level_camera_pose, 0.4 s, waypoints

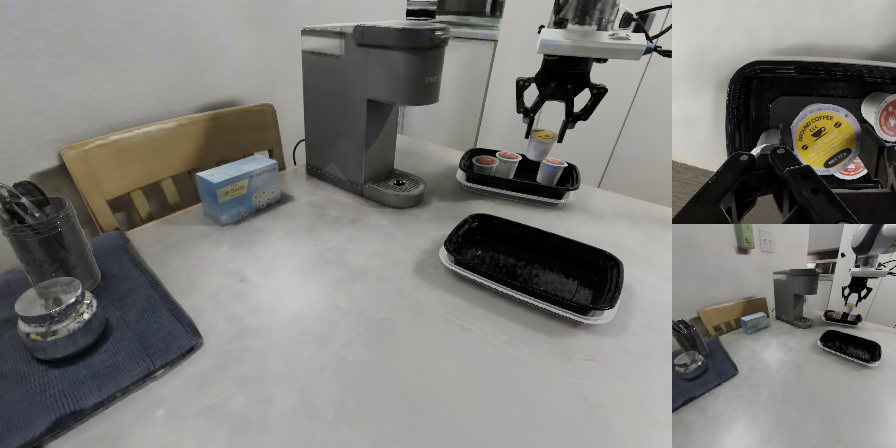R 380 229 673, -1 100 1, -92 -1 39, 49. Camera 357, 0 53 85, 100 0 0
R595557418499600501408499539049

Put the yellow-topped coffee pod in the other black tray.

R595559419500600500408500538009
